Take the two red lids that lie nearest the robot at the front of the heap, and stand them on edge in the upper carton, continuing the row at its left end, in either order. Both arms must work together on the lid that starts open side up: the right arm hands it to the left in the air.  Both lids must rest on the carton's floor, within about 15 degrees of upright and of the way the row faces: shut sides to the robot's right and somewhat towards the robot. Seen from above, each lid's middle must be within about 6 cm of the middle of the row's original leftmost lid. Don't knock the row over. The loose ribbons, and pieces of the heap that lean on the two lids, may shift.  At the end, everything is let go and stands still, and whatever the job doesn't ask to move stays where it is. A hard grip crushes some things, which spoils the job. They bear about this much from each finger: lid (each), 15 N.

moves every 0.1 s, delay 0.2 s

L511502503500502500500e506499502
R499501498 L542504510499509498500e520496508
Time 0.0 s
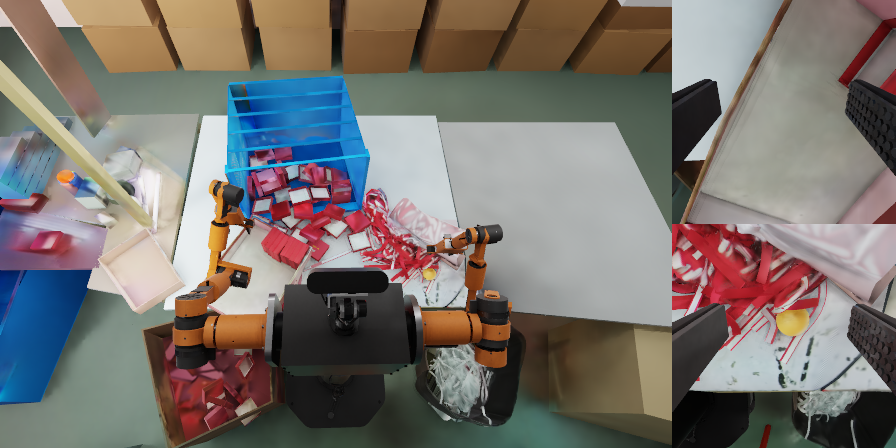C563 R612827383500597524600500498072e631808323 L412821401501600501600499499074e408795350

R499502498 L578507516498517497500e538491514
L607506516498523498500e554486517
R500501498 L623502509499527499500e562480516
L621497501501526500500e562477513
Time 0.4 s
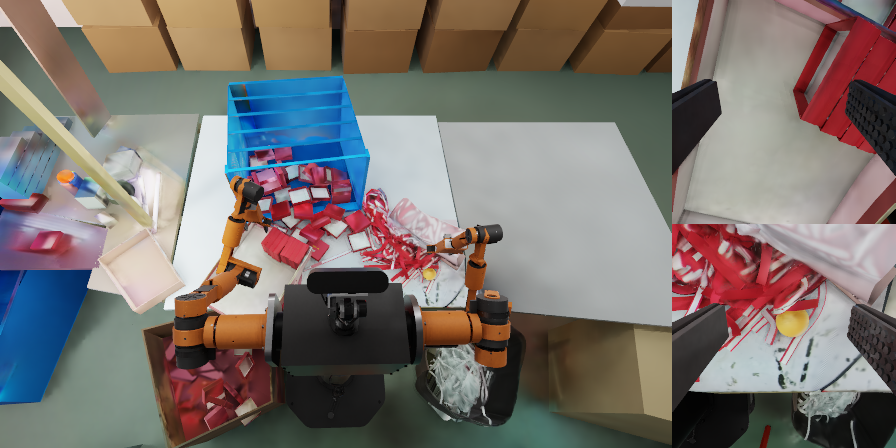C563 R612827383500597524600500498072e631808323 L442825407503600497597497478074e421791354

L607494494502523501500e556476509
L583492492503518501500e545478505
L550494494503511501500e527486502
L521496497502505500500e512493501
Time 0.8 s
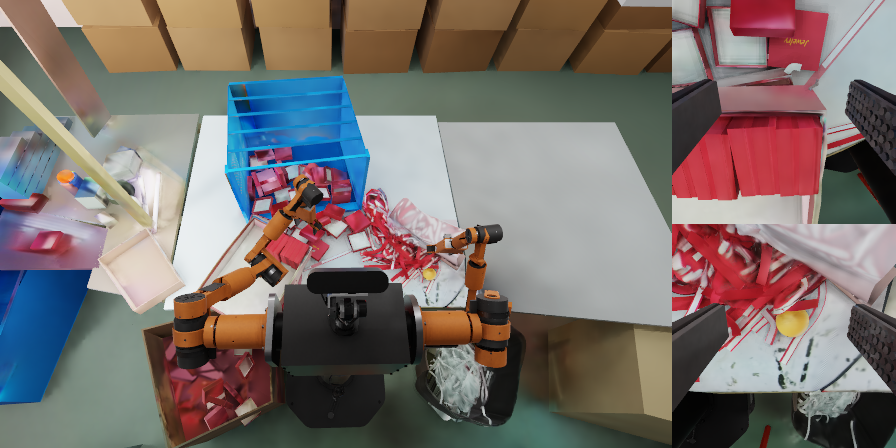C563 R612827383500597524600500498072e631808323 L488823406501600499584499446074e442784358

L504498500
hold
hold
hold
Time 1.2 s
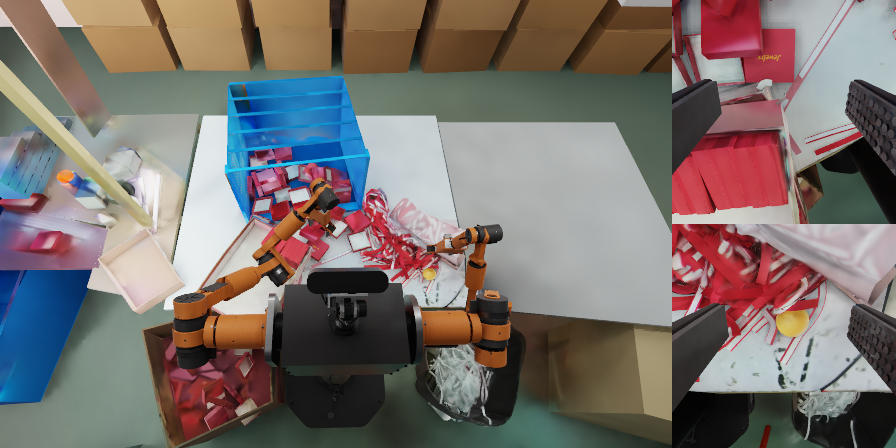C563 R612827383500597524600500498072e631808323 L493823405500600500582500443074e447782358

hold
L501508501e499502499
L503532504499499500500e495510493
L503561504e491520487
L500578502e487526481
L496583497e486528479
L494570495e488523481
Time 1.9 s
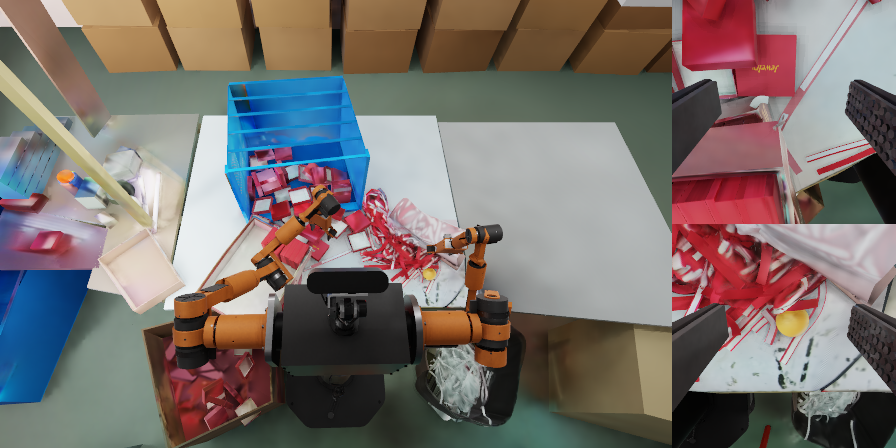C563 R612827383500597524600500498072e631808323 L494845407501600500582499443074e445787354

L495547495500501500500e492515487
L498518497e497506494
L499503499
hold
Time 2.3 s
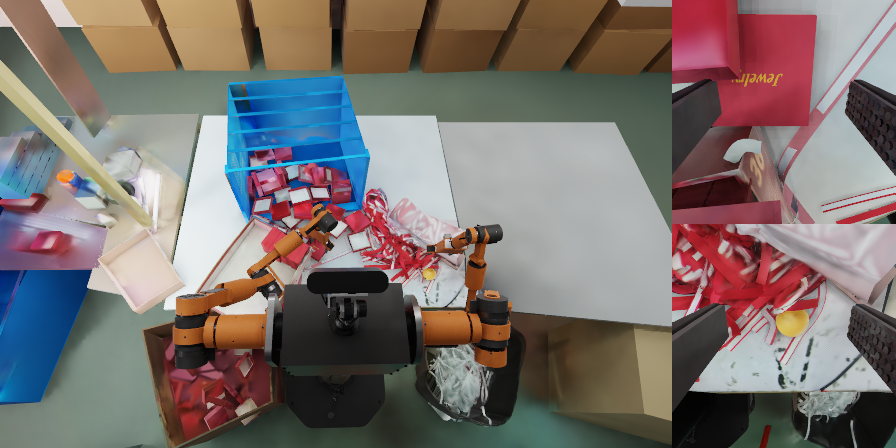C563 R612827383500597524600500498072e631808323 L491866405500600499582499443074e441794348

hold
hold
R500500500500500500460 L499502501500500500460
R500500500500500500460 L498505501500500500460
R500500500500500500460 L498505502500500500460
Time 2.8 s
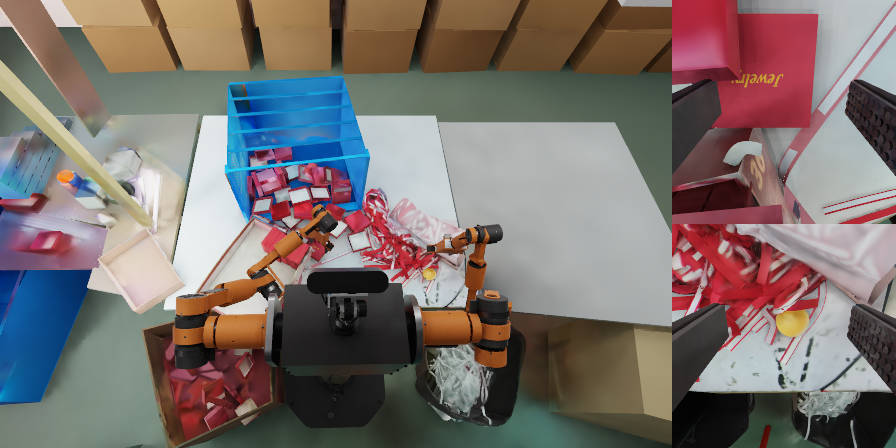C563 R612827383500597524600500498062e631808323 L492866405500600500582499443065e440794349

R500500500500500500478 L499504502500500500465e487495510
L498504501500500500484e485494512
L498503501
Re508497500 L498503502
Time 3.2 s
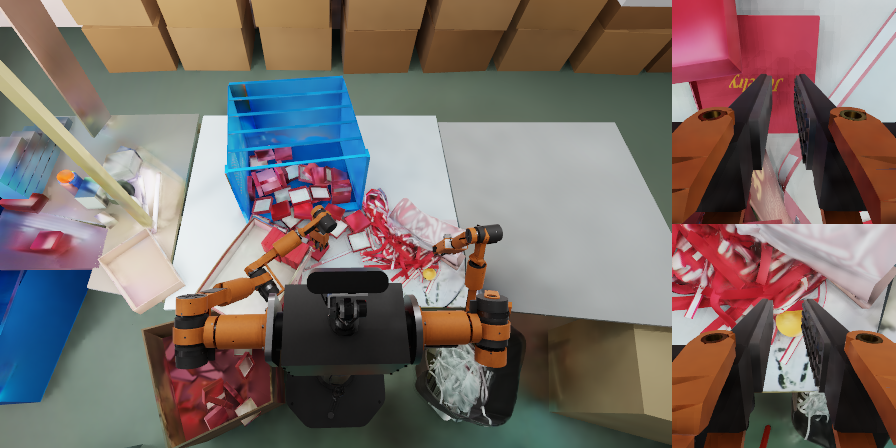C563 R612827383500597524600500498018e632808323 L491868406500600500582499442007e438794350

Re508497500 L499504501
L499503501e493497505
L499502500e492497506
L499502501
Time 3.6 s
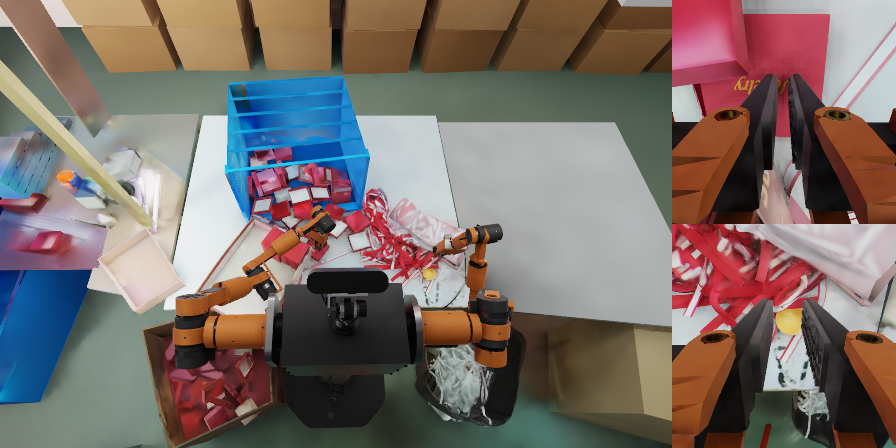C563 R612827382500597523600500498018e633808323 L491869406501600500582499442007e436793351

L499502501
L500502500
L500502500
Re508497500 L500502500
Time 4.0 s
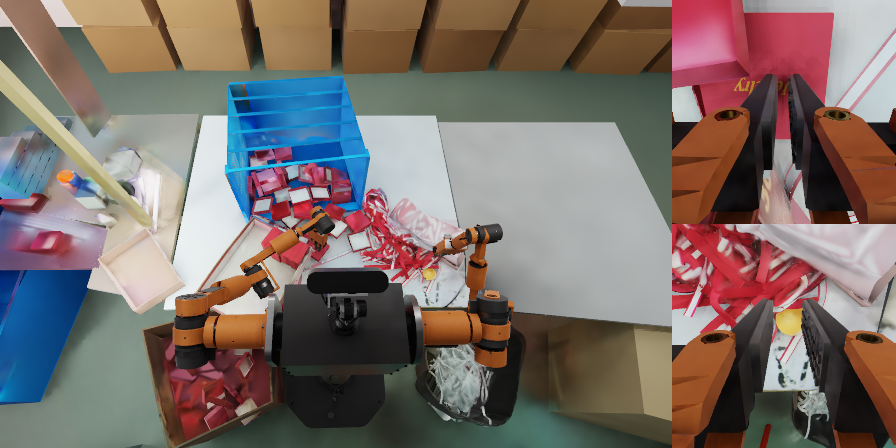C563 R612827382500597523600500498018e633807323 L490870406500600500582499442007e435793353

Re508497500 L500502500
L499503500
L500503500
L500502500
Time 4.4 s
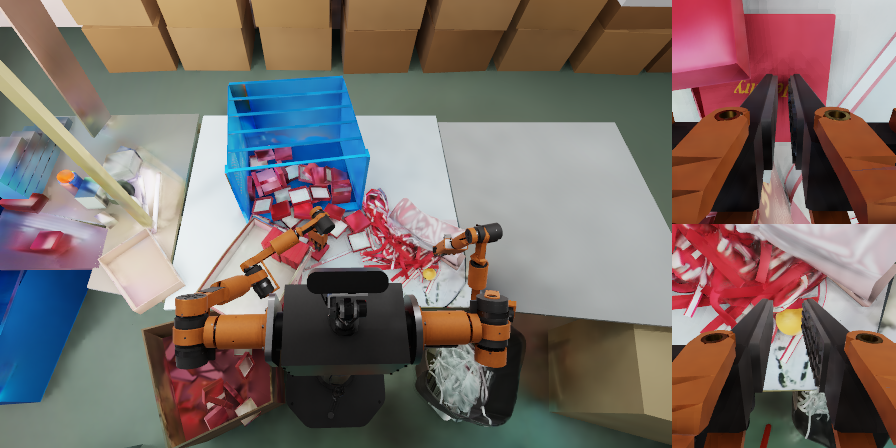C563 R612827382500597523600500498018e635807323 L490871407501600500582499443007e435792353

L500502500e496498503
L500502501e496498503
hold
Re505498500
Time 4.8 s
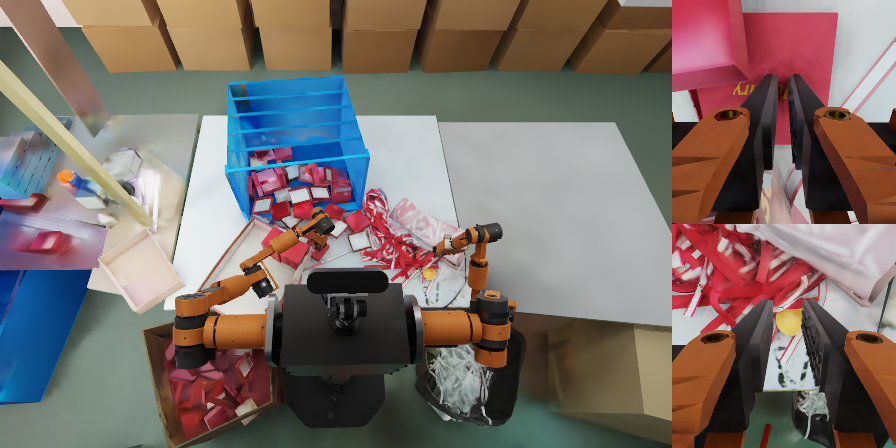C563 R612827382500597523600500498018e635807323 L490871407501600500582499442007e434792353

Re505498500
hold
hold
hold
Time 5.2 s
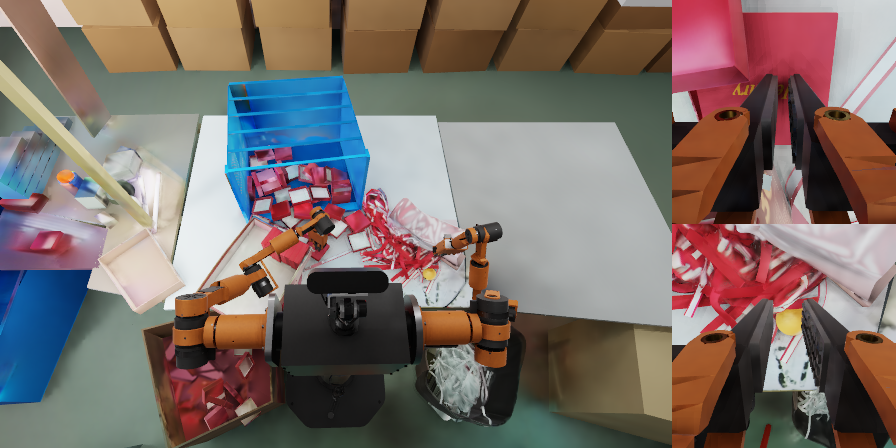C563 R612827382500597523600500498018e636806323 L490872407501600500582499442007e434792353

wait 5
L501501499
L502501499
L503501499
L504501497
L505501496
L506501496
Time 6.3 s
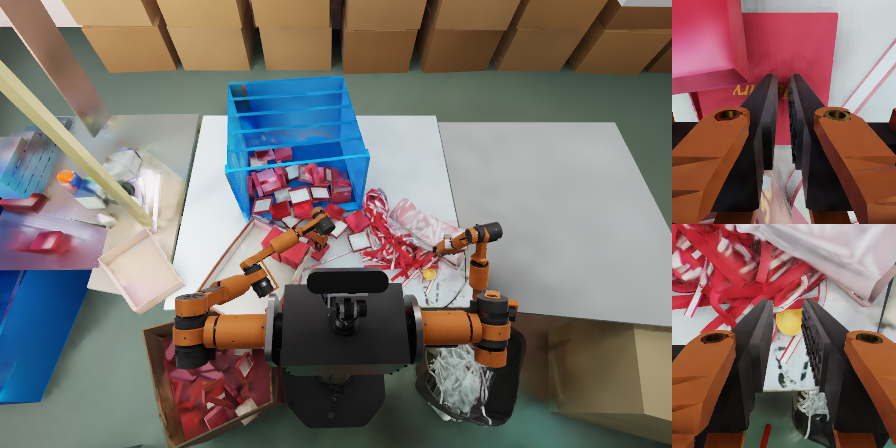C563 R612827382500597523600500498018e636806323 L490872407500600500582500442007e435792353

L507501495
L509501493
L511501492
L512500491
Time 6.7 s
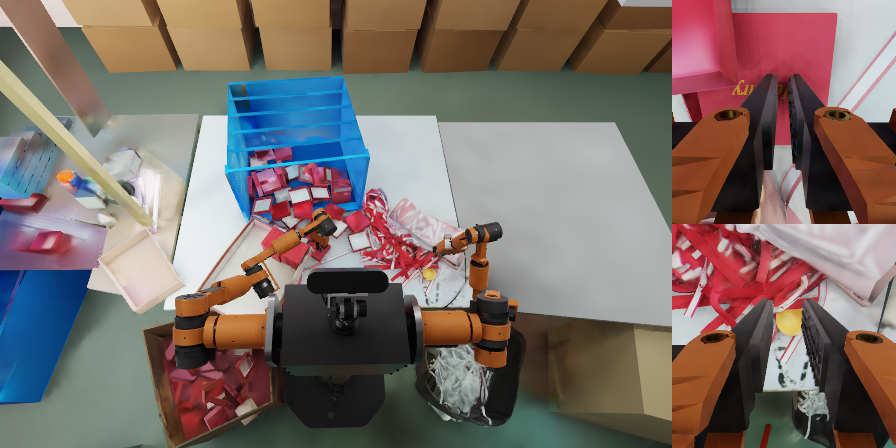C563 R612827382500597523600500498018e636806323 L493871406500600501582501442007e436792352

L512500491
L512501491
L512501491
L512501491
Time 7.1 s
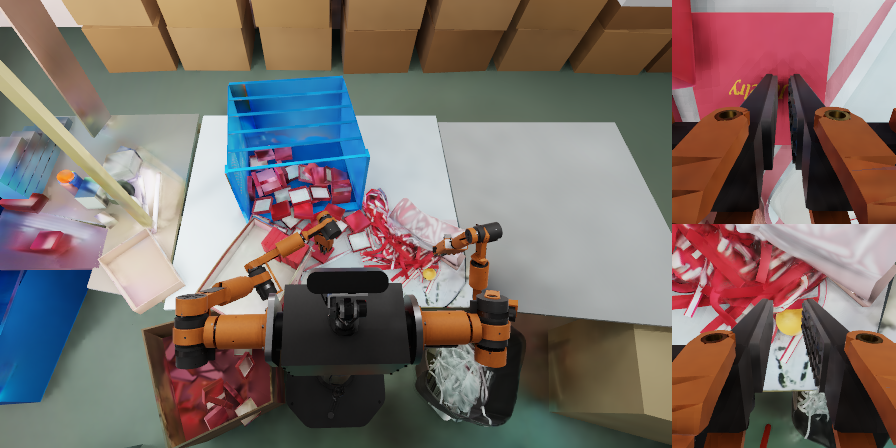C563 R612827382500597523600500498018e636806323 L498871402500600501582501442007e439793351

L512500491
L512500491
L512501491
L512501491
